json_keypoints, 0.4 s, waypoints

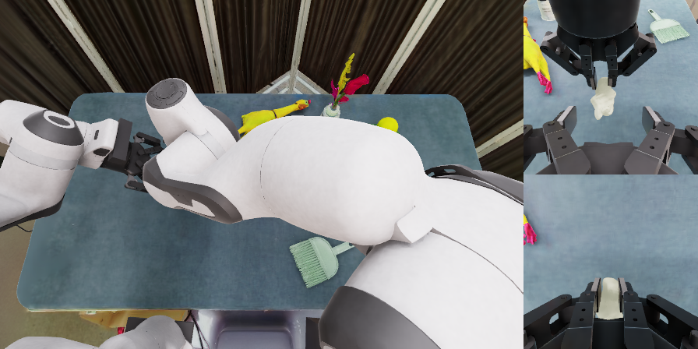R 436 176 130, -1 0 -100, -100 -9 1, 19. L 416 253 173, 5 -70 -71, -100 -9 2, 72. Camera 154 4 835, 38 2 -93, 7 -100 1
{"right": {"points": [436.5, 175.6, 250.4, 455.0, 177.4, 130.3, 416.5, 174.0, 130.6]}, "left": {"points": [410.0, 336.9, 258.8, 370.6, 248.7, 174.0, 462.0, 257.1, 172.5]}}

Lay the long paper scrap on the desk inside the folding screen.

{"right": {"points": [435.3, 173.8, 254.4, 444.7, 174.6, 134.3, 424.5, 172.9, 134.4]}, "left": {"points": [422.9, 317.5, 229.6, 384.2, 229.0, 144.8, 475.9, 236.9, 144.8]}}
